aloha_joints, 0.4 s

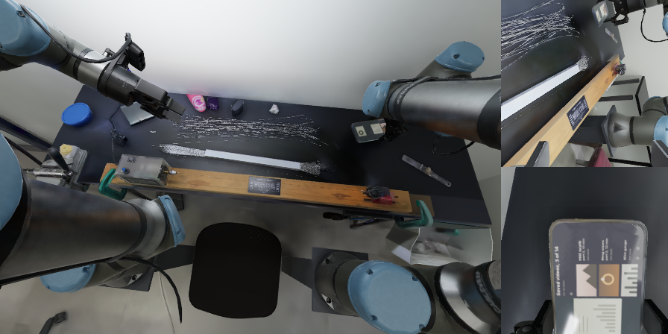R joints -91 -106 -120 -41 92 71, 494 -446 43, 4 0 -100, -96 -29 -4, 77. L joints -58 -84 -121 -116 51 73, 345 162 231, -15 -87 -47, -28 -42 86, 87. Camera 49 -38 671, 38 3 -93, 10 -99 1
[-1.012, -1.474, -2.106, -2.021, 0.883, 1.280, 0.99, -1.594, -1.850, -2.102, -0.719, 1.599, 1.246, 0.88]

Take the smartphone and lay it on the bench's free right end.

[-1.012, -1.474, -2.106, -2.021, 0.883, 1.280, 1.00, -1.666, -1.874, -2.091, -0.742, 1.598, 1.209, 0.42]
